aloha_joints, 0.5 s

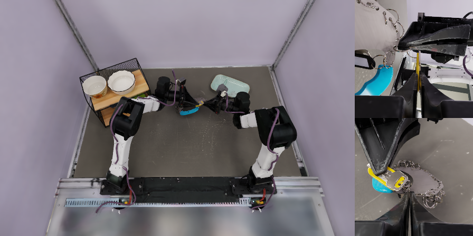R joints 9 106 41 57 -54 -6, 396 -103 112, 44 89 -9, 89 -45 -3, 2. L joints -25 128 80 27 63 -72, 385 -54 132, 1 -99 -16, 2 -16 99, 4. Camera -165 16 960, 49 3 -87, 0 -100 -3
[-0.435, 2.227, 1.395, 0.478, 1.101, -1.257, 0.04, 0.157, 1.853, 0.720, 0.988, -0.940, -0.107, 0.02]

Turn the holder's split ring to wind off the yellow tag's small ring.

[-0.436, 2.237, 1.380, 0.501, 1.094, -1.260, 0.00, 0.160, 1.844, 0.714, 1.000, -0.930, -0.107, 0.00]
